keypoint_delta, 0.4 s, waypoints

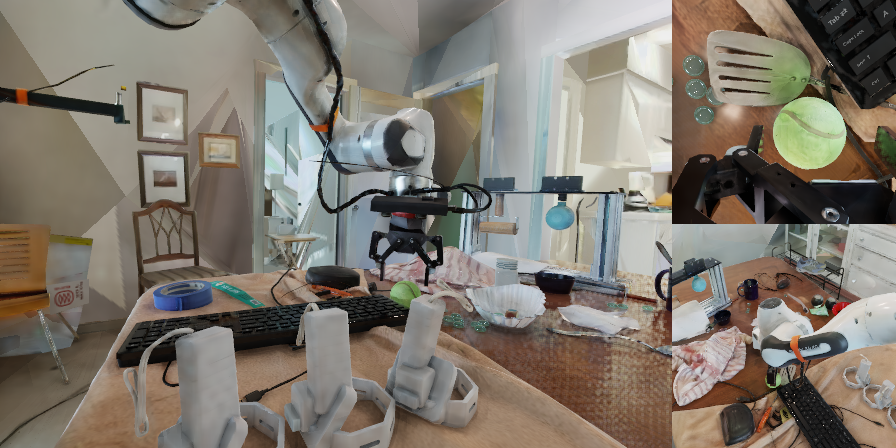R 145 167 684, -2 100 -2, -95 -1 32, 85. Camera 228, 0 7 100, 100 -3 0

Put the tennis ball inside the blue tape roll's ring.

R507523508500499507509502504
